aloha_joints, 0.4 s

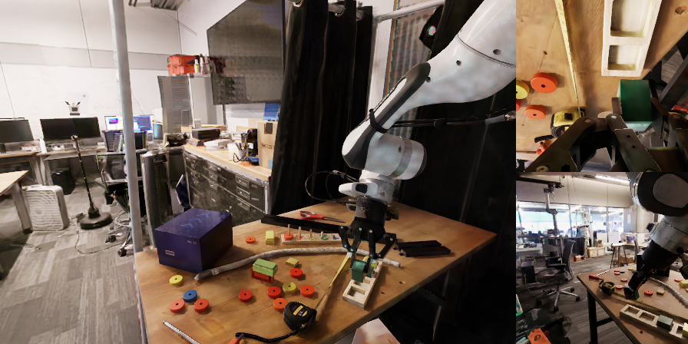R joints -31 -1 5 -144 28 120 -146, 372 -85 91, -9 49 -87, -98 -18 0, 27. Camera 132 481 487, 71 -66 -25, -69 -72 -3
[-0.546, -0.021, 0.090, -2.510, 0.480, 2.094, -2.546, 0.33]

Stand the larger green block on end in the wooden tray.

[-0.539, 0.070, 0.096, -2.518, 0.504, 2.197, -2.583, 0.00]
